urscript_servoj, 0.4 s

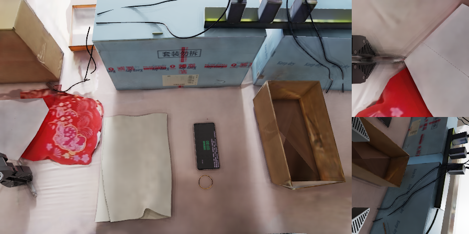R joints 25 -21 -75 -154 1 75 96, 266 -448 276, 75 31 -58, 38 -93 -1, 108. L joints -82 104 -104 -107 144 43 51, 265 496 16, 0 0 -100, 56 -83 0, 10. Camera 156 38 762, 36 -2 -93, -5 -100 0
servoj([0.4422, -0.3581, -1.3172, -2.6890, 0.0108, 1.3031, 1.6740]) # right
rq_move(0) # right
servoj([-1.4379, 1.8159, -1.8134, -1.8655, 2.5218, 0.7495, 0.8848]) # left
rq_move(231) # left

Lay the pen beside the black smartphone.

servoj([-1.4489, 1.8946, -1.7650, -1.9561, 2.5835, 0.7720, 0.9739]) # left
rq_move(255) # left
